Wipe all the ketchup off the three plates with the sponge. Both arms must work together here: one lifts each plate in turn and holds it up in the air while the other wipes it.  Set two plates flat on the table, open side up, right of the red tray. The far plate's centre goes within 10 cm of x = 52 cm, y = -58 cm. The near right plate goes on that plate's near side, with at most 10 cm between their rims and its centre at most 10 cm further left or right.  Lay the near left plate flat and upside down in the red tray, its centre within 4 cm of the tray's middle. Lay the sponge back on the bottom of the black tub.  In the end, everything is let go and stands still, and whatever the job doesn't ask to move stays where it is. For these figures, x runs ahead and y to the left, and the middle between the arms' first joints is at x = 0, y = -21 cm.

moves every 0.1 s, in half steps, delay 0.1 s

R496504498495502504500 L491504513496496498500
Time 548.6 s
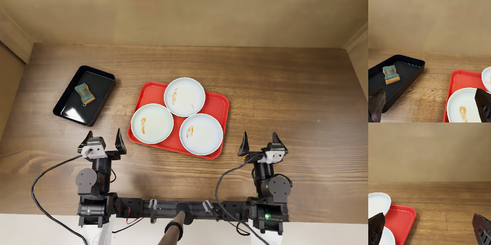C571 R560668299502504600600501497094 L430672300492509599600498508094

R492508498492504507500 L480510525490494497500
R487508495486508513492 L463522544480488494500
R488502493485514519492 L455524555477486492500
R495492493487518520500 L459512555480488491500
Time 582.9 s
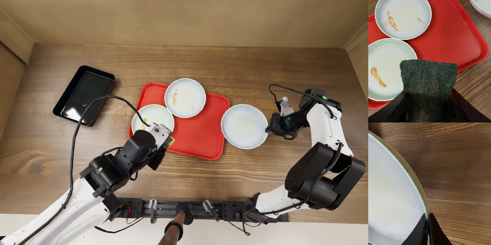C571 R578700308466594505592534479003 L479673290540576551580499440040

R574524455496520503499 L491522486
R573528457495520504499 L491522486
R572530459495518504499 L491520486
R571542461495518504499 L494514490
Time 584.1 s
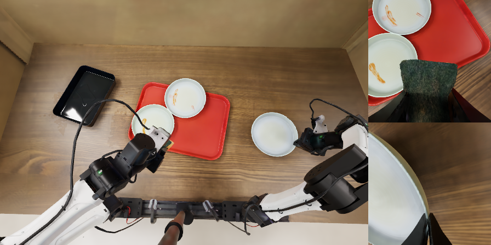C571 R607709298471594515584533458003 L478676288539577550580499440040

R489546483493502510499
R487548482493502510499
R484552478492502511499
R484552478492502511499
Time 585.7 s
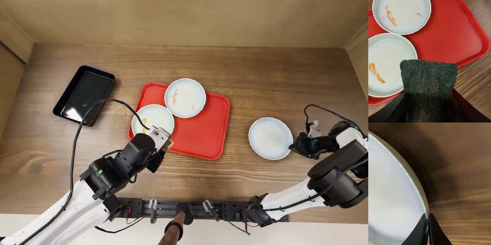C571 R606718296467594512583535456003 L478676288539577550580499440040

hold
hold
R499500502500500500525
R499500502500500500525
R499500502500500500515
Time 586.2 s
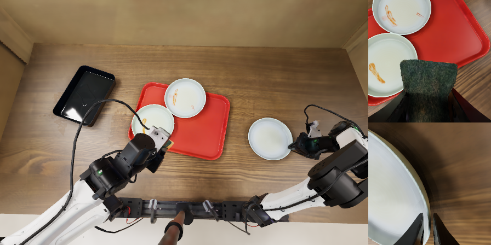C571 R606718296467594512583535456011 L478676288539577550580499440040

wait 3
R510488507504500497500
R522476514506500492500
R539448521512500486500
R557420530515500481500
R529404527512498486500
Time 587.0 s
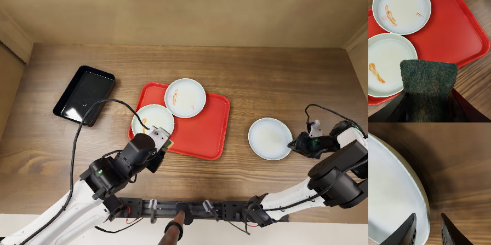C571 R608716297468594513583534456026 L478676288539577550580499440040

R494400520506494492500
R456420519501490498500
R441440530501488498500
R427454536499488502500
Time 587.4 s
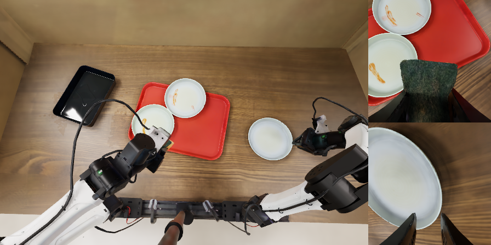C571 R605706298467594512584535459026 L478676288539577550580499440040

R447462526
R447468531503496499500
R440474536504494497500
R422476545504490497500
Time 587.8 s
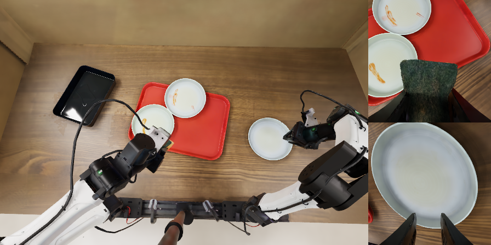C571 R596704302465593508586536464026 L478676288539577550580499440040

R440478532504494497500
R445480534505496496500
R444482541507496495500
R428482550507492495500
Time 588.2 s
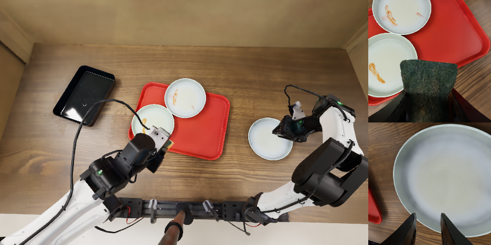C571 R586703308464593506588536469026 L478676288539577550580499440040

R445482534506496497500
R447482535506496497500
R443482542507496495500
R429482553507490495500
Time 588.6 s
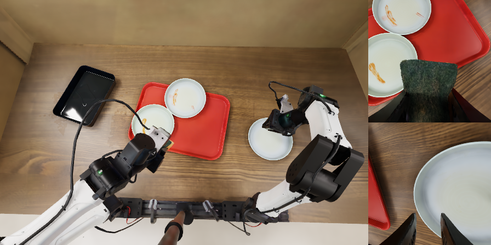C571 R577703315465594506590535475026 L478676288539577550580499440040

R449482541507494495500
R452480547507496495500
R449482557509496496500
R435482567510492494500
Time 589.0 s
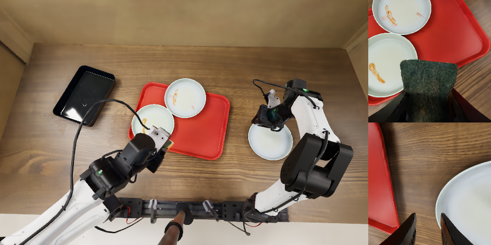C571 R567703320466594506592534481026 L478676288539577550580499440040

R452488552507494495500
R452490552506496497500
R448490556507494495500
R433488566507492495500
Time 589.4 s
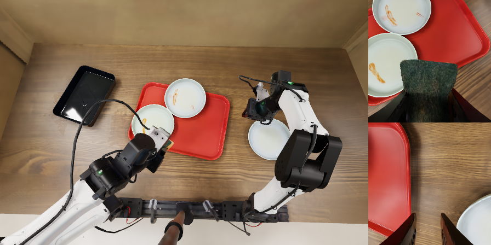C571 R558702327466594507593534488026 L478676288539577550580499440040

R448488551507494495500
R452490552507496495500
R448490556507494495500
R434490565508490493500
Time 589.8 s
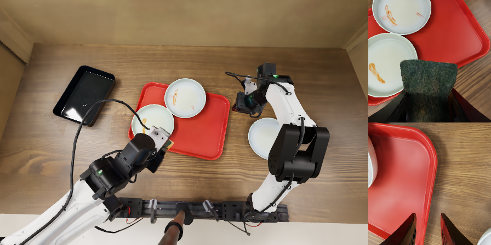C571 R548702334466594507594534494026 L478676288539577550580499440040

R449490550506494492500
R448490547506494492500
R449490550506494494500
R444492550506494494500
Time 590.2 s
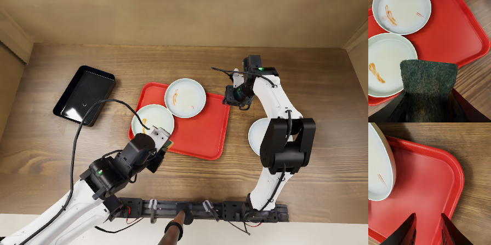C571 R538702341466594508594534501026 L478676288539577550580499440040

R448494543504494493500
R459492535504496493500
R465490531504496493500
R473490526504498493500
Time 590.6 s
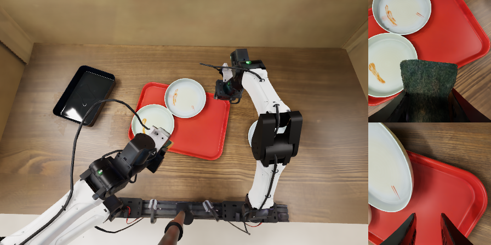C571 R530702347467594507594533506026 L478676288539577550580499440040

R476492524504498493500
R480494521503498495500
R481494519503500495500
R481494519503500495500
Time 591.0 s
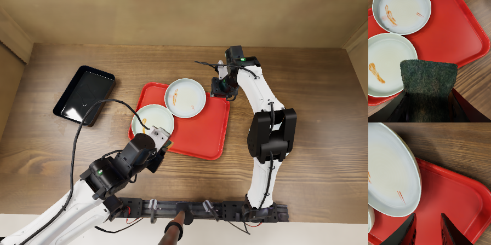C571 R527702349467594507594533508026 L478676288539577550580499440040

R479492518503498495500
R482492517503498495500
R486492513503500495500
R492494511503500495500
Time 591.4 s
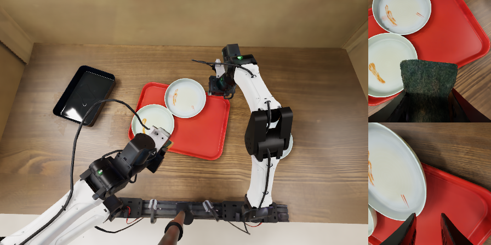C571 R525702351467594507594533509026 L478676288539577550580499440040

R493492510503502495500
R493492510503502495500
R494494508503500495500
R494494508503500495500
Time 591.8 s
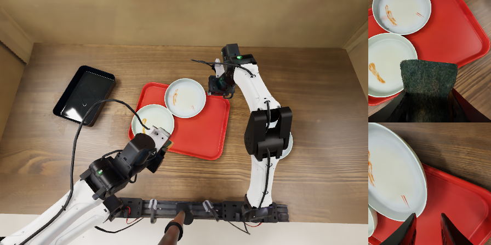C571 R524702351467594507594532509026 L478676288539577550580499440040

R496494507
R498498504
hold
hold
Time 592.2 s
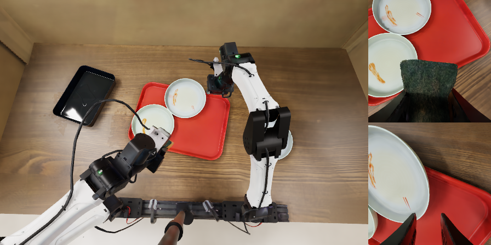C571 R524701352469595508595530509026 L478676288539577550580499440040

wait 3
R496508500
R492516502
R486534504502500501500
R485548503
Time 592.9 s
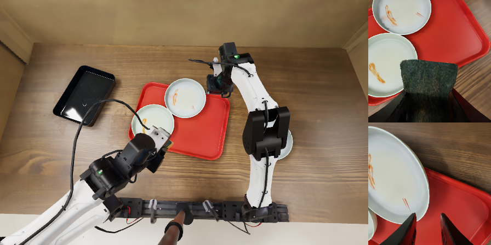C571 R523702353469595509595530510026 L478676288539577550580499440040

R489546492
R493550483494500499500
R494546486
R496544486
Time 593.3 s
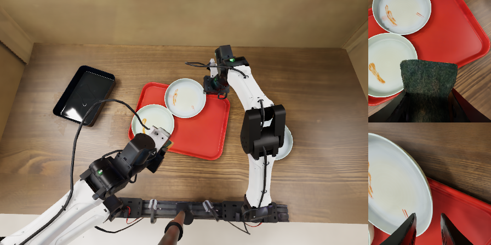C571 R520707355468594511595530511026 L478676288539577550580499440040

R496540486
R497538485496502500500
R499536486
R498534483
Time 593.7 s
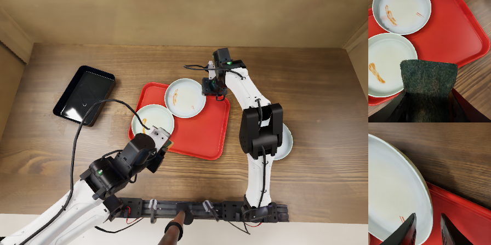C571 R519710355468594512595531511026 L478676288539577550580499440040

R496532486
R499530486
R501528485
R504524484
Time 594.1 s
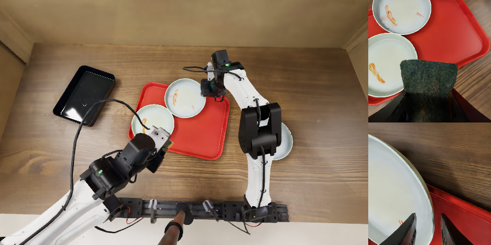C571 R518712355468594512595531510026 L478676288539577550580499440040

R503520486
R503520486
R503520486
R504514488
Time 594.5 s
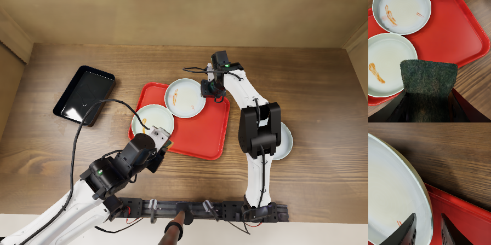C571 R518714354468594511595531510026 L478676288539577550580499440040

R501508494
R502504496
hold
hold
